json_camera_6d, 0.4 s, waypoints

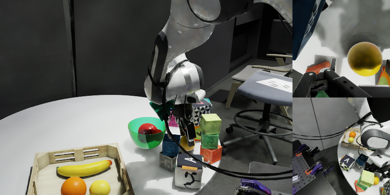R 153 159 1072, 21 90 38, -23 -33 91, 82. Camera 570, 0 -94 -35
{"arm": {"position": [0.153, 0.159, 1.072], "rotation": [-0.952, 0.275, -0.137, -0.229, -0.334, 0.914], "gripper": 0.082}}

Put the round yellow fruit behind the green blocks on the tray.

{"arm": {"position": [0.153, 0.176, 1.088], "rotation": [-0.951, 0.274, -0.143, -0.235, -0.339, 0.911], "gripper": 0.082}}
